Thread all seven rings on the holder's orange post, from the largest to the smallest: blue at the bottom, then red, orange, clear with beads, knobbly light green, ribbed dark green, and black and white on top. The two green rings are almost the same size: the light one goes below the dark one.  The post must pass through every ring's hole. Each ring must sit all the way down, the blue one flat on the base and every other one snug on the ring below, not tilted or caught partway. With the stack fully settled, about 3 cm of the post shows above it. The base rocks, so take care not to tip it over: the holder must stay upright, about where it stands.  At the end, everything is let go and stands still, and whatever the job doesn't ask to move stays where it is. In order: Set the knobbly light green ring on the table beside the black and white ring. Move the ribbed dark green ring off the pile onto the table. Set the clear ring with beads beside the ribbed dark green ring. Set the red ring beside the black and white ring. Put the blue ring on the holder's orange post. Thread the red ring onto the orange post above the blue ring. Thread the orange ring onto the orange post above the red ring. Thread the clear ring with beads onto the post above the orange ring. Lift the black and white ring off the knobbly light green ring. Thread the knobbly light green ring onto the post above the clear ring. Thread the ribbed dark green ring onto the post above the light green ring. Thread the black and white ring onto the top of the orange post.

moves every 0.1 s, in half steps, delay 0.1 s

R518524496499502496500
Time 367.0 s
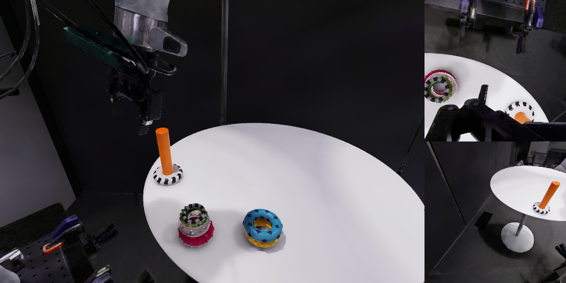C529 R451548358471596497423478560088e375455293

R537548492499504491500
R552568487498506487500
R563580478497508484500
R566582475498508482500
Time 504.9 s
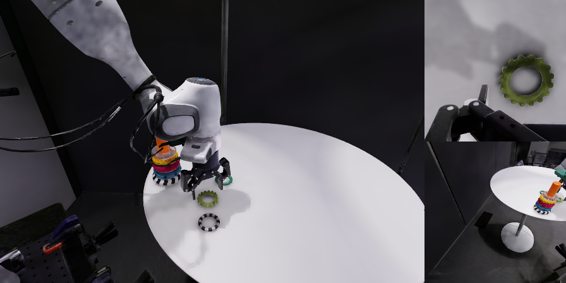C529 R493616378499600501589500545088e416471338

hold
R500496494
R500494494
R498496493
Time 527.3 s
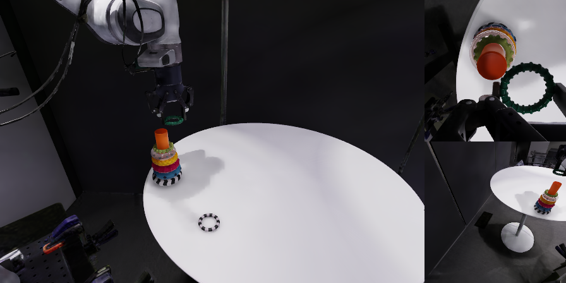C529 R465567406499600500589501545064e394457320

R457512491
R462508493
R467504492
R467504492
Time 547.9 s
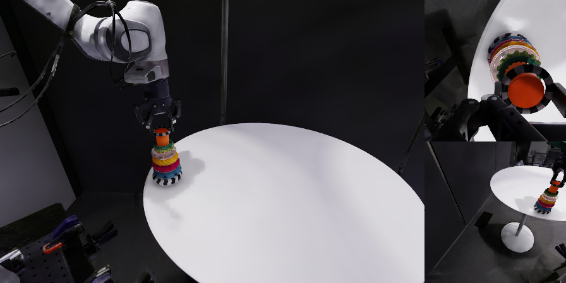C529 R456577407499600501590501544060e393457320

R498530493
R496526492
R496524492
R495524490
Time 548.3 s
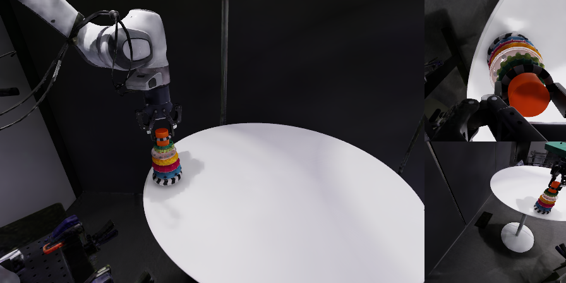C529 R456580407499600500590501544060e394457323

R497518490
R497512490501496503515
R496508492501496503515
R496506492502496501515
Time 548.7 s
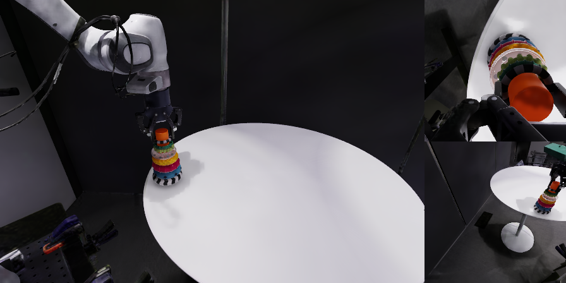C529 R456582407498600500590501543063e394457323

R499504491500496500508
R497504490
R497504490
R499504491
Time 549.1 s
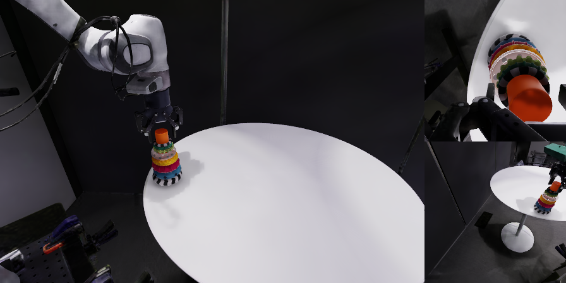C529 R456583406498600500590502544074e394458323

R500502494
R500498494
R501496496
R501496496
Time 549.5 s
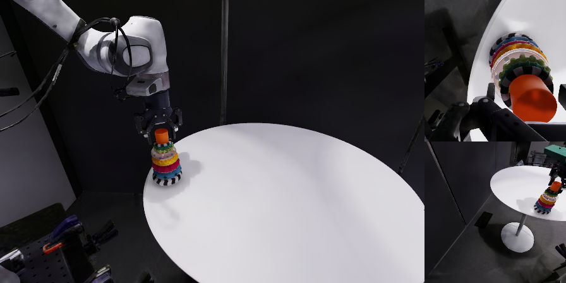C529 R456583406498600500589502545074e394457323

R501496498
R501496498
R499496497
hold
hold
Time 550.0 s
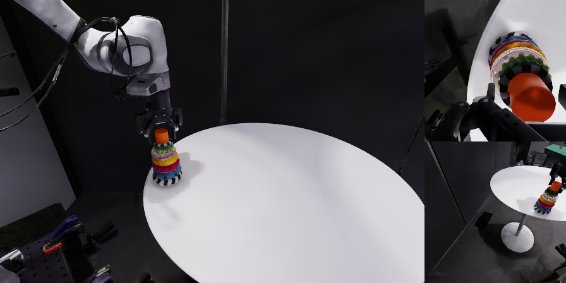C529 R456583406498600500589501545074e394457323

hold
hold
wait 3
R502466501
R502430501
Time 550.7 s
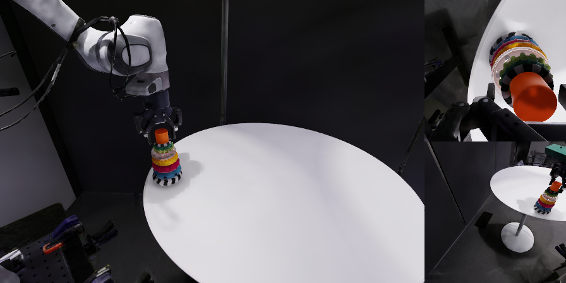C529 R456582406498600501589501545074e393457321

R499388497
R496356492
R483348475497500501515
R472352460497502501515
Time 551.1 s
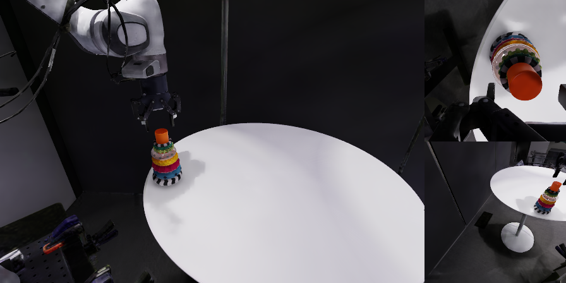C529 R455566405498600502588501547077e390455314

R474400465496504499512
R483444477496504499500
R491482488494504500500
R496504494494504500500
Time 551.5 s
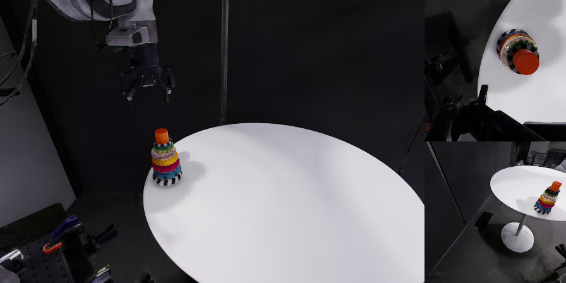C529 R452552401498600504588500547088e386454304

R499510497494506500500
R499510497494506500500
R500506500494504500500
hold
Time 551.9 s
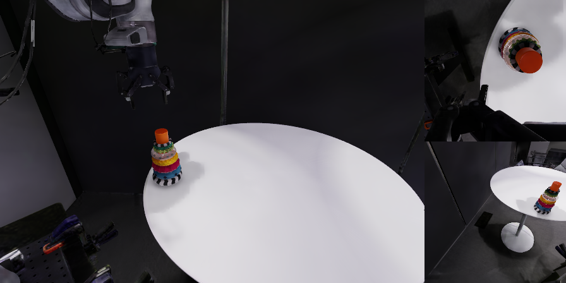C529 R452553400498600501589501546088e386454304

R503500503
R505496504
R505494504
R505494504
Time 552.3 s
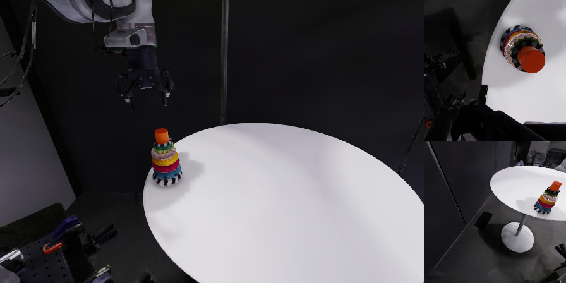C529 R452554400498600500589501545088e386454305

R503496503
hold
hold
hold
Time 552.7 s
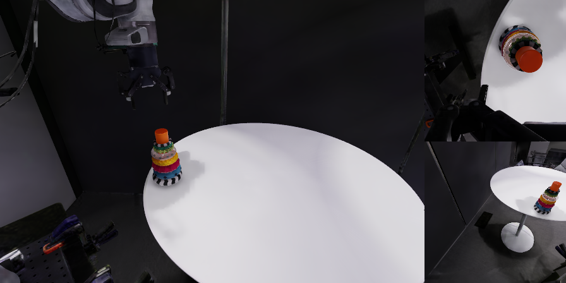C529 R452553401498600500589501545088e386454305

hold
hold
hold
hold
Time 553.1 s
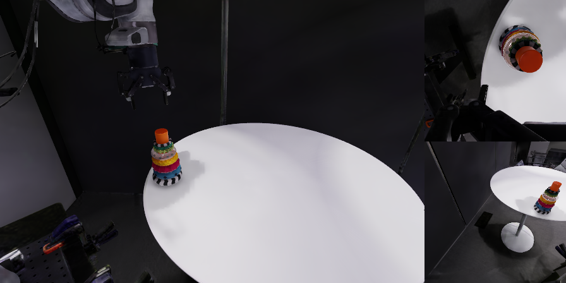C529 R452553401498600500589502545088e386454305

hold
hold
hold
hold
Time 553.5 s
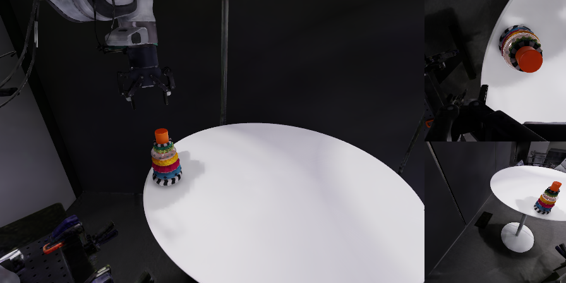C529 R452553401498600500589502545088e386454305

hold
hold
hold
hold
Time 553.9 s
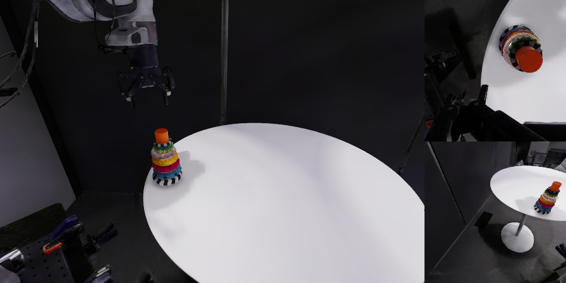C529 R452553401498600500589502545088e386454305

done
